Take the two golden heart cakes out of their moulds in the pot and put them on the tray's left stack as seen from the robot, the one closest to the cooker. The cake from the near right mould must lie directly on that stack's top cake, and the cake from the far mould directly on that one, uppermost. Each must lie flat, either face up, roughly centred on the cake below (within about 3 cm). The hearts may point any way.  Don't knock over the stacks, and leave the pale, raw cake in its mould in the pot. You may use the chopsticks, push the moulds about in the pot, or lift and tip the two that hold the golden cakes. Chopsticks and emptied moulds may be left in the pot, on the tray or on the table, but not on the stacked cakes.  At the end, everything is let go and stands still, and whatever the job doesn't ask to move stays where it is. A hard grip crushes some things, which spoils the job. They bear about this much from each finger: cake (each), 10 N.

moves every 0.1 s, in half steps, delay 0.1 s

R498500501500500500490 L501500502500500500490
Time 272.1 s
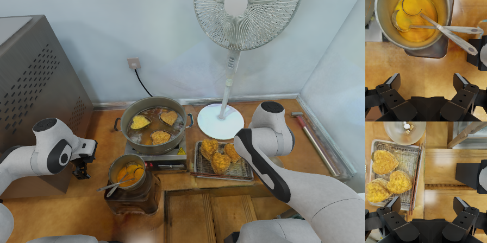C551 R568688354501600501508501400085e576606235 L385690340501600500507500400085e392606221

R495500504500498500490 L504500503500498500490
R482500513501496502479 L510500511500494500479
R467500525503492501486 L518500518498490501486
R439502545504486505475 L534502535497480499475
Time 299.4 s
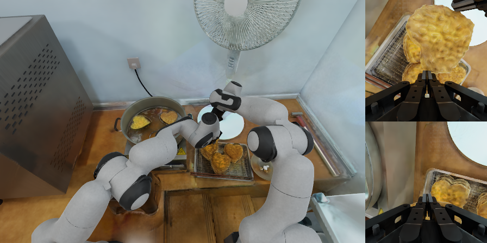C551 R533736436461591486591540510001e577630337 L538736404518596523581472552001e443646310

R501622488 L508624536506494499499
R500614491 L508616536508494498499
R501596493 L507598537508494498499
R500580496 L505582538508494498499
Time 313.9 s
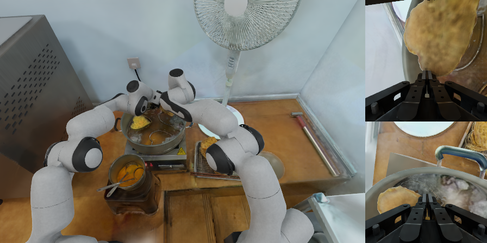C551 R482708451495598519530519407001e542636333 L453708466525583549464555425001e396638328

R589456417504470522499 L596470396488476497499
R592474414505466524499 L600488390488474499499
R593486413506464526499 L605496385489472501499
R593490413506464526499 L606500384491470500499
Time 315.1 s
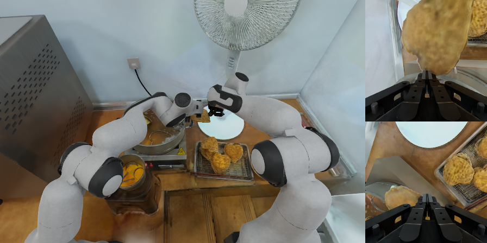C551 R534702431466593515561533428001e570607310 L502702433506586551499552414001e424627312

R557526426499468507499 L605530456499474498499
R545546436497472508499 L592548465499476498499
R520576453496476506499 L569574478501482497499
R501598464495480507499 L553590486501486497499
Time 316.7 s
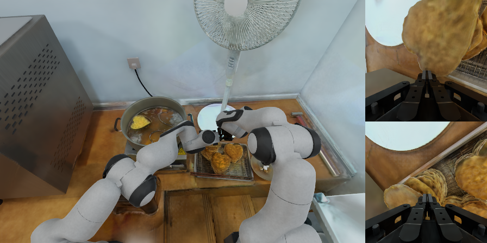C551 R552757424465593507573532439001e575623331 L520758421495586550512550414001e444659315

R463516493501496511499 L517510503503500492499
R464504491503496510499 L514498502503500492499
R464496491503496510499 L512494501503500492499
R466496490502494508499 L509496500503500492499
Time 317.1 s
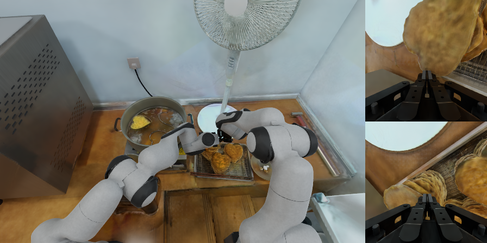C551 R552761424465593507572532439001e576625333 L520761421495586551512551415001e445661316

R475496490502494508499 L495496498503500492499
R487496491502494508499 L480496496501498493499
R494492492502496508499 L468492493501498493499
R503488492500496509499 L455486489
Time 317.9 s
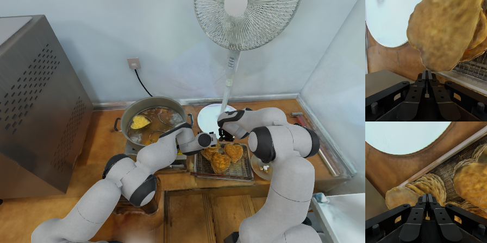C551 R554759426464593509572534439001e577625333 L518759422499585553513553416001e444658315

R490470478496494506499 L467474483
R491478476496494506499 L469484482496496500499
R491484476496496506499 L470492483496496500499
R492488475496496506499 L473494484
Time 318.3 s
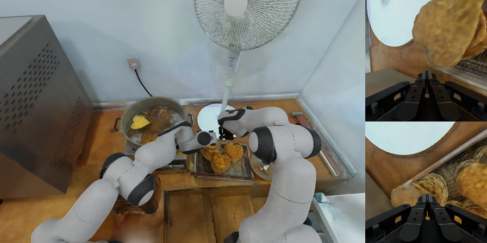C551 R554757426463593509572534440001e577624332 L518756422499585553513553416001e443654315

R492488475496496506499 L473494486
R492488475496496506499 L474492488
R491488478498496505499 L474494488
R493490481 L477500489
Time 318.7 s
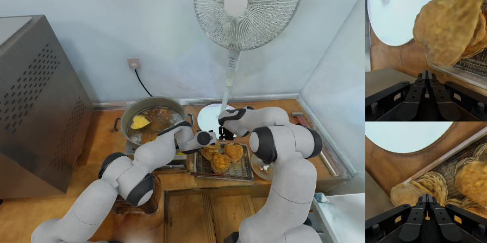C551 R554756425462592508572535440001e577623332 L517754422499585553514553416001e443653314

R496494487 L480510490
R498498492 L487514491
L496514495
L502508499
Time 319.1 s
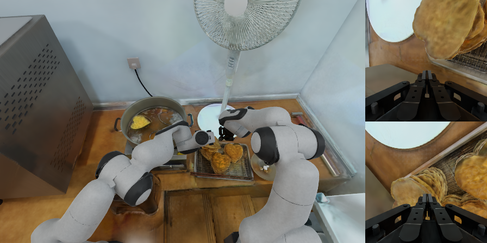C551 R553755423461592507572535441001e578622330 L514754420498586552515551415001e442650314

L504502503
R500502504 L506500504
R500502504 L506500504
R500502504 L504500505
R500502504 L504500505
R500502504 L504500505
R500502504 L504500505
R500502504 L504500505
R500502504 L504500505
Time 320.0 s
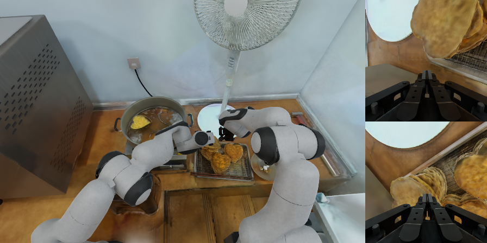C551 R553755423461592507572535441001e578622330 L514755420498586551515551415001e442650314

R500502504 L504502503
R500502504 L503504501
R500502504 L501506502
R500502504 L501506502
R500502504 L501504502
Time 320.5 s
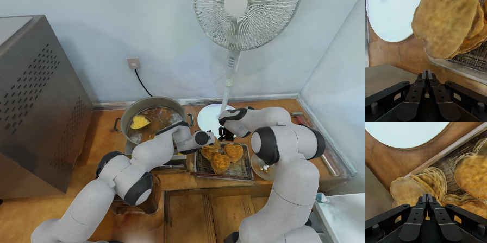C551 R553755423461592507572536441001e578622330 L514755420498586552515551415001e442650314

hold
hold
hold
hold
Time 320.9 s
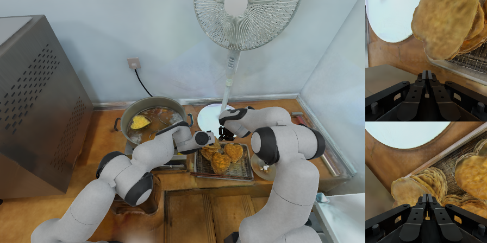C551 R553755423461592507572536441001e578622330 L514755420498586552515551416001e442651314

hold
hold
hold
hold
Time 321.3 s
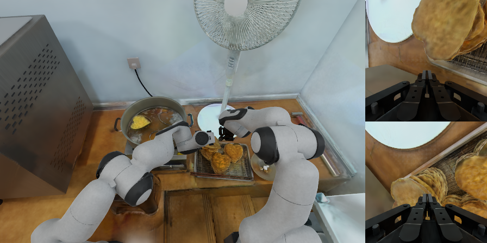C551 R553755423461592507572536441001e578622330 L514755420498585552515552416001e442650314

hold
R500494500 L497496499
R500488500 L499490498
R499462498 L499462498
R501436497 L499436498
R506398490499500498514 L498398492499500503514
R511366481 L497370484
R526348467495500498525 L496352469496502502523
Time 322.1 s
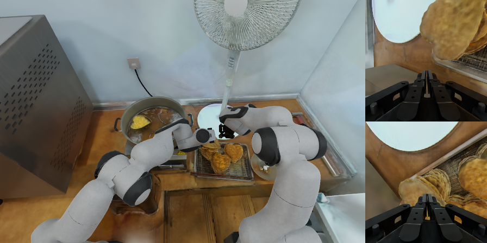C551 R553748426460591509572537441004e578619327 L515747422498585553515553417008e441647313

R540342454495500498521 L494350454494502501514
R552352442494500496533 L490362443491502500532
R556366433494500496524 L485376436491500500526
R552396433494500496540 L483406437491500500539
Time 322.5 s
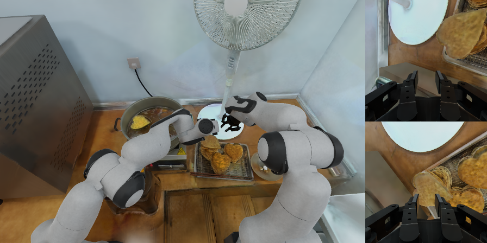C551 R556729426459591510572538442027e577612318 L517727422498584555515554417030e438638310

R543420437494500496536 L482428440492502502530
R529452446491500495540 L484460448492502502537
R520474453491500495535 L484482457491502500528
R512490461492500497526 L485496465491502500519
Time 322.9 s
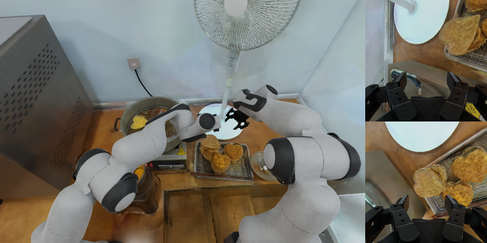C551 R562713421460591510572538442063e578606308 L517713417497584555515554417070e435630305

R508498465492502497517 L485502469491502500510
R509498467494502496509 L487502473493502499500
R509496467494502496500 L488500475493502499500
R508496470494500496500 L490498474493502499500
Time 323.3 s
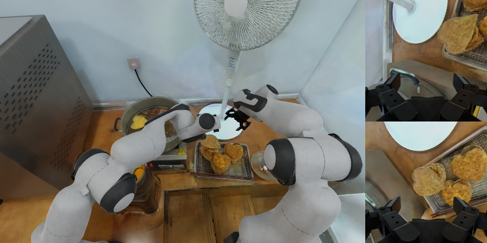C551 R563713420460591509572538442085e578605307 L516713416497584554514554417085e435629304

R507494472495500498500 L490498474493502499500
R506494480 L490498478
R504496489 L492498484
R502498495 L496500491
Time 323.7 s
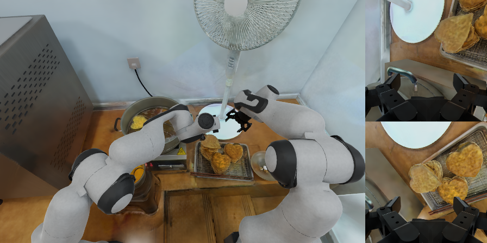C551 R564713417461592507572536441085e578604305 L515712414498585552514552416085e434627303

L498502496
R499502503
R500504504 L502504504
R500502504 L503502505
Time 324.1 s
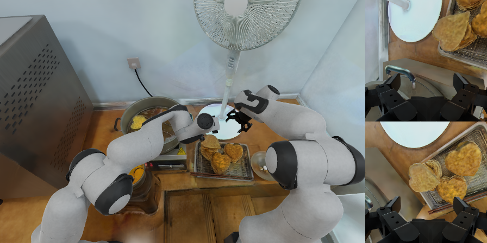C551 R564712416461592507572536441085e577604304 L514712412498586551514551415085e433626303

R500502504 L503500505
R500502504 L504500505
R500502504 L504500505
R500502504 L504500505
R500502504 L504500505
R500502504 L504500505
R500502504 L504500505
R498502505 L504500505
R498502505 L504500505
R498500505 L503502505
R498500505 L503502505
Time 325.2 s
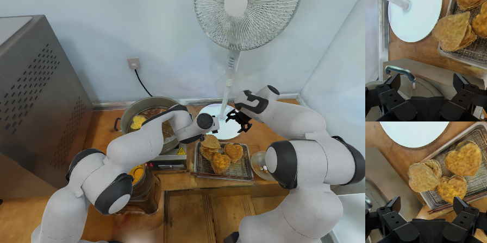C551 R564713416461592507572535441085e578604305 L514712412498586551514551415085e433626303

R500498504 L502502504
L504502503
L504502503
L504502503
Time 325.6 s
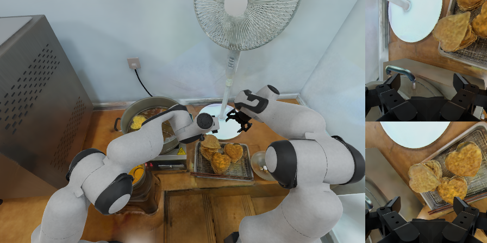C551 R564713417461592507572536441085e578604305 L514712413498586551514551415085e433626303

hold
hold
hold
hold
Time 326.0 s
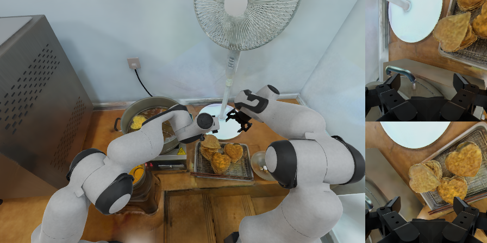C551 R564713417461592507572536441085e578604305 L515712413498586551514551415085e433626303

done
